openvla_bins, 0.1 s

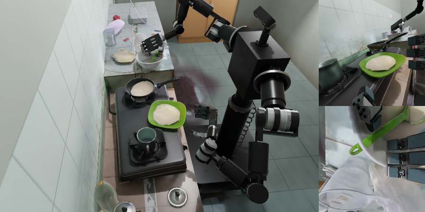R -46 -432 1890, 17 20 97, 95 24 -22, 41, tips -111 -63 132, -108 -112 133, -83 -128 127, -60 -148 126. L 206 114 1355, -94 5 33, 12 -88 46, 114, tips -110 42 144, -162 175 129, -134 194 130, -107 213 121. Camera 1310, 0 -71 -71

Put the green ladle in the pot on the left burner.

128 128 129 128 128 128 91 128 128 128 128 128 128 128 128 128 128 128 128 128 128 128 128 128 128 255 128 128 128 128 128 128 128 128 128 128 128 128
